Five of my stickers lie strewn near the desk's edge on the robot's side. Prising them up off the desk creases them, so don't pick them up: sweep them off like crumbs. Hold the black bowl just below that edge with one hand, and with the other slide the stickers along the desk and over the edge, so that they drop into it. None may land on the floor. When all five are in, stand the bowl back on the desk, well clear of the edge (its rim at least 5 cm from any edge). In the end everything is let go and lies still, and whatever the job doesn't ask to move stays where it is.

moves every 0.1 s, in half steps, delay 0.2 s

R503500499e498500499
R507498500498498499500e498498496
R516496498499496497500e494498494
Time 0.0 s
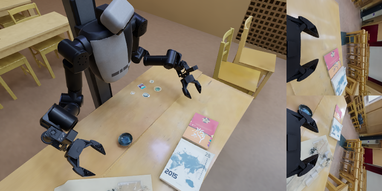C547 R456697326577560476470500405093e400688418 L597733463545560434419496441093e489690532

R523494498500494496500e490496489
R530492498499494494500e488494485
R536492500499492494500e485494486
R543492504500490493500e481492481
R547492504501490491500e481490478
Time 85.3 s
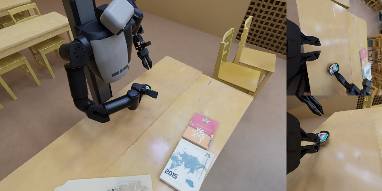C547 R501746491511577562467562429007e430683399 L514731545541579454425500434020e467598590

R513496494499502502495
R512498493498502503495
R510502495
R509506497
R507508497
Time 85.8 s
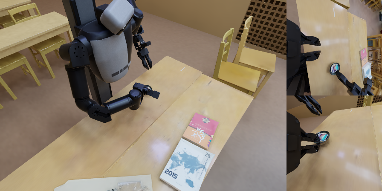C547 R502746489510579561465560428007e432682399 L514731545541579454425500434020e467598590

R504506500
R504506500e512494493
R503506499e513492492
R502506497
R502506494
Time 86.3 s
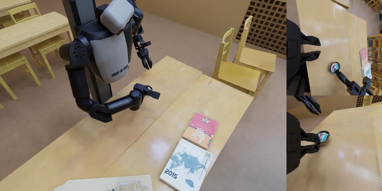C547 R503747490510578561466561428007e433682399 L514731545541579454425500434020e467598590

R502506494
R500506496
R500506496
R500504496
R500504496
R500504496
R500504496
R500504496
R500504496
R500504496
R500504496
R500504496
R500504496
R499504497
R499504497
R499504494497500501514
R499504494497500501507
R498492489
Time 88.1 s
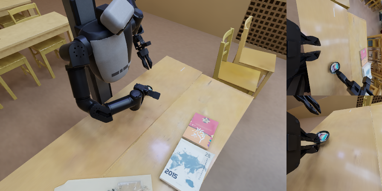C547 R503748490510579561465560428007e433682398 L514731545541579454425500434020e467598590

R498478489
R500474488
R502470489503498499506
R500468488503498499506
R501466487
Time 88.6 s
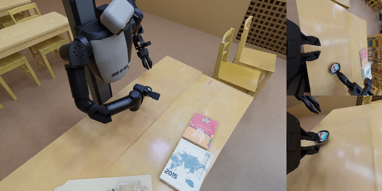C547 R502746486509580560465559427014e432681396 L514731545541579454425500434020e467598590

R500466488
R503476495
R502476494502500497512
R498470492501500498512
R499466490503500499509
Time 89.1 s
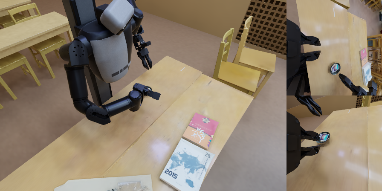C547 R502741482509580560465559427020e431679393 L514731545541579454425500434020e467598590

R503472495
R503484499
R501490503
R500490504
R501490506
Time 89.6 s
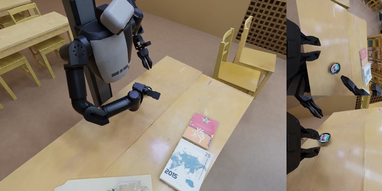C547 R502738479509579560464559428030e430678391 L514731545541579454425500434020e467598590

R500490507
R501490506
R501492506
R501496503
R501498503
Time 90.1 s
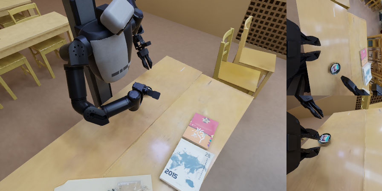C547 R502737480510579560465559428030e430678391 L514731545541579454425500434020e467598590

hold
hold
hold
hold
hold
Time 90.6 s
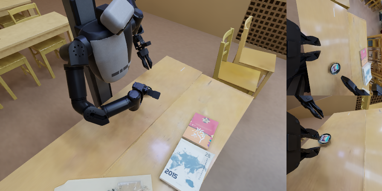C547 R502737480510579561465560428030e430678391 L514731545541579454425500434020e467598590

hold
hold
hold
hold
hold
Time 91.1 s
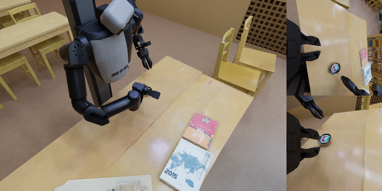C547 R502736480510579561465560428030e430678391 L514731545541579454425500434020e467598590

hold
hold
hold
hold
hold
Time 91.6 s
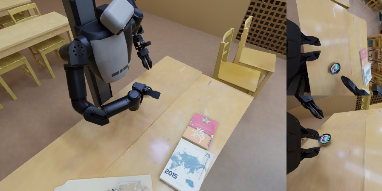C547 R502736480510579561465560428030e430678391 L514731545541579454425500434020e467598590

done
